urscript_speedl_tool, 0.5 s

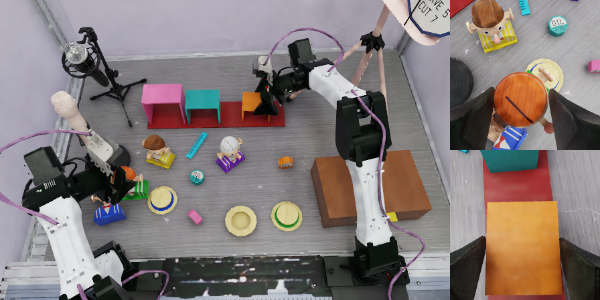R 64 889 666, -86 50 7, 8 0 100, 76. L -277 785 372, 56 51 65, 75 0 -66, 56. Camera 957, -3 87 49, 100 4 0

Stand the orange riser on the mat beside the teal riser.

speedl(in_tool([0.054, 0.000, -0.004, -0.02, 0.04, -0.09]), a=5) # right
rq_move(170) # right
speedl(in_tool([0.000, 0.000, 0.000, 0.00, 0.00, 0.00]), a=5) # left
rq_move(210) # left
